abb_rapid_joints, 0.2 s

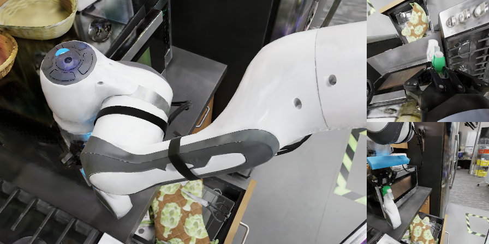R joints 21 12 16 -106 -11 127 36, 540 364 289, 17 1 -99, -10 100 -1, 26. Camera 144 437 964, 44 -34 -83, -61 -79 0
MoveAbsJ [20.8,12.2,15.8,-106.1,-10.7,126.7,35.6], vmax, fine, tool0;
g_MoveTo 26.0;

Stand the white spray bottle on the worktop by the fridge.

MoveAbsJ [20.4,10.9,15.8,-106.8,-9.8,126.9,34.2], vmax, fine, tool0;
g_MoveTo 0.4;
